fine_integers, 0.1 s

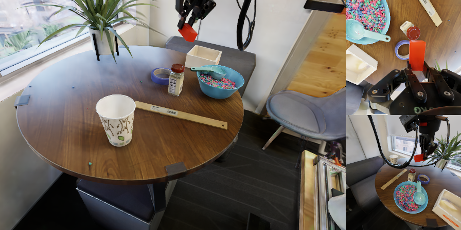R 694 -45 221, 29 7 -95, 47 86 21, 29. Camera 422 506 390, 33 -67 -66, -85 -52 10
69447,-4493,22135,7454,27669,2106,2927

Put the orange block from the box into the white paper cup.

68096,3069,21805,2542,27212,1619,10
